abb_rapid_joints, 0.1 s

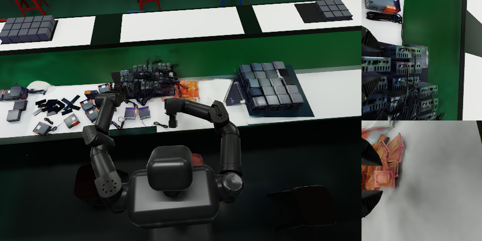R joints 92 -168 -77 -67 39 -16 77, 600 -69 40, 46 -31 -83, 22 95 -23, 38. L joints -74 27 -59 -44 74 39 20, 780 309 101, 78 5 -63, 7 -100 0, 39. Camera -140 -38 1232, 48 -2 -88, -8 -100 -2
T_ROB_R: MoveAbsJ [91.9,-168.1,-76.9,-66.6,39.5,-15.7,76.7], vmax, fine, tool0;
T_ROB_R: g_MoveTo 37.6;
T_ROB_L: MoveAbsJ [-74.4,27.3,-58.6,-43.9,73.7,39.0,19.7], vmax, fine, tool0;
T_ROB_L: g_MoveTo 38.8;

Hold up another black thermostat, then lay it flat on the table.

T_ROB_R: MoveAbsJ [93.7,-168.6,-79.1,-65.2,41.7,-17.0,77.4], vmax, fine, tool0;
T_ROB_R: g_MoveTo 38.3;
T_ROB_L: MoveAbsJ [-74.0,26.7,-59.1,-42.6,72.9,38.0,18.7], vmax, fine, tool0;
T_ROB_L: g_MoveTo 38.7;
